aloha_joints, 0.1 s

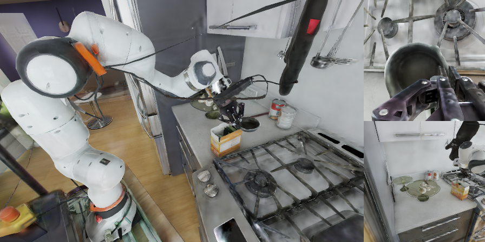R joints 28 -5 -39 -123 -43 128 -49, 548 -225 186, 12 -55 -83, -86 36 -36, 8. Camera 50 -480 589, 50 66 -56, 75 -65 -10
[0.481, -0.083, -0.685, -2.152, -0.754, 2.226, -0.860, 0.09]

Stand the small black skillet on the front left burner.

[0.397, -0.244, -0.718, -2.292, -0.866, 2.209, -0.821, 0.00]
